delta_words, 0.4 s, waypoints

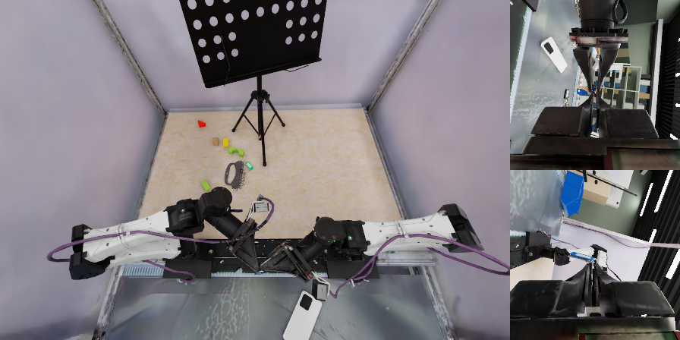R 8 599 38, -79 8 -61, 10 -96 -26, 13. L -22 593 47, 79 25 -56, 13 -96 -24, 3. Camera 860, -3 87 48, 100 4 0

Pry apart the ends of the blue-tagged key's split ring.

R left 1 down 2 near 2 tipnear 1 cw 9 tipleft 2 close 1 L right 0 tipaway 0 close 3
